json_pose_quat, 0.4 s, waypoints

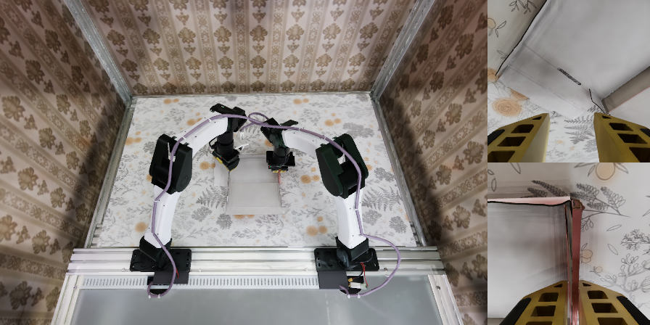R 334 -106 22, -1 0 -100, 0 -100 0, 5. L 335 97 67, -16 6 -99, -72 -69 8, 34. Camera -169 0 946, 50 3 -86, 0 -100 -3
{"right": {"position": [0.334, -0.106, 0.022], "rotation": [0.001, -1.000, 0.001, 0.005], "gripper": 0.005}, "left": {"position": [0.335, 0.097, 0.067], "rotation": [0.005, 0.916, -0.393, -0.084], "gripper": 0.034}}

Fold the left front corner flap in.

{"right": {"gripper": 0.001}, "left": {"position": [0.371, 0.098, 0.059], "rotation": [-0.001, 0.831, -0.555, -0.033]}}
